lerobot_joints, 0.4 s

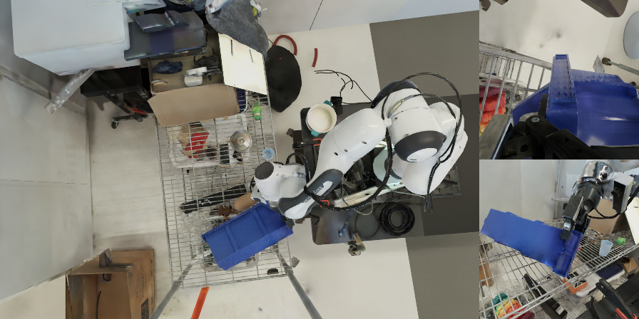R joints -40 30 49 -130 16 136 -30, 455 189 152, -28 51 -81, -34 73 59, 79. Camera 633 78 1524, 0 -9 -100, -100 4 0
{"j1.pos": -39.6, "j2.pos": 30.1, "j3.pos": 49.0, "j4.pos": -129.5, "j5.pos": 15.6, "j6.pos": 135.9, "j7.pos": -30.5, "grip.pos": 89}

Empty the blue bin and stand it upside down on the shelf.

{"j1.pos": -42.4, "j2.pos": 38.1, "j3.pos": 54.1, "j4.pos": -128.1, "j5.pos": 23.8, "j6.pos": 135.8, "j7.pos": -34.5, "grip.pos": 45}
